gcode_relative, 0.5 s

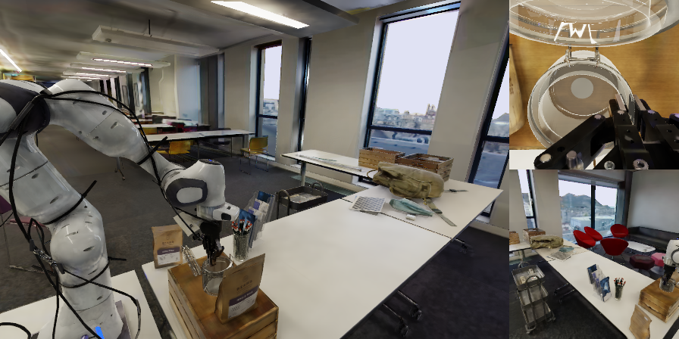R 337 -86 207, 0 0 -100, 1 100 0, 11. Camera 14 -739 717, 58 77 -26, 80 -59 3

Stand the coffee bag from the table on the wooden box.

G91 G1 X-0.2 Y1.4 Z29.6 A0.0 B0.0 C-0.5 S80.6
